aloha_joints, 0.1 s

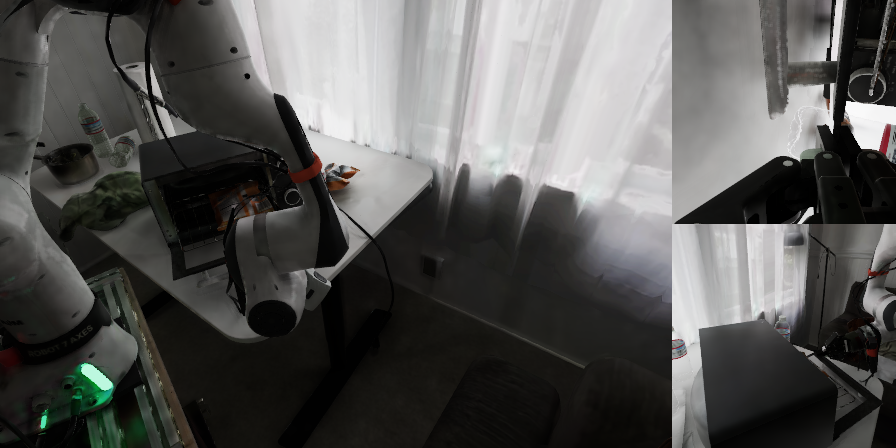R joints 3 29 -26 -149 101 100 -88, 424 42 65, 50 78 -37, 12 36 93, 7. Camera 149 -575 627, 42 66 -62, 81 -58 -7
[0.057, 0.505, -0.454, -2.594, 1.771, 1.751, -1.541, 0.08]

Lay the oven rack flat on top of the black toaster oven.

[0.077, 0.525, -0.429, -2.535, 1.775, 1.757, -1.526, 0.00]
